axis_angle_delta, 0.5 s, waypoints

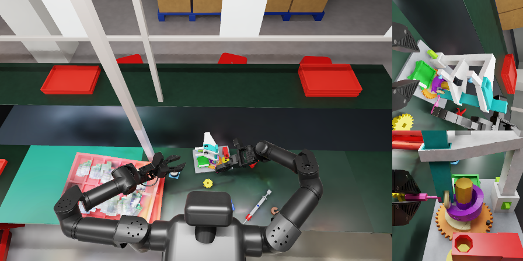R 411 -77 76, -9 69 -72, 11 -71 -70, 12. L 422 139 173, 54 -65 -53, -77 -64 0, 45. Camera -89 12 1319, 53 3 -85, 3 -100 -2

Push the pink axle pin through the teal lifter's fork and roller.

right position: 1.4 0.3 0.0; rotation: -0.17 -0.69 0.70 0.1; gripper: 0.0
left position: 0.0 0.0 0.0; gripper: 4.6
